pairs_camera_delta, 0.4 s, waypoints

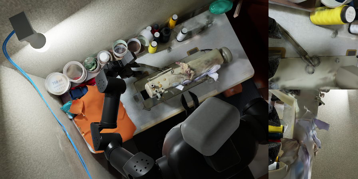R 287 25 1162, -45 -82 -34, 89 -46 -7, 33. L 35 -117 1213, 64 -9 76, 45 85 -27, 32. Camera 1269, 0 -8 -100

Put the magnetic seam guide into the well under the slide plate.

R: position x=+2 y=-1 z=+1 rotation rx=-0.3 ry=+0.3 rz=+0.5 grip=+1 | L: position x=+148 y=-39 z=+0 rotation rx=+1.5 ry=+7.6 rz=+5.1 grip=+1
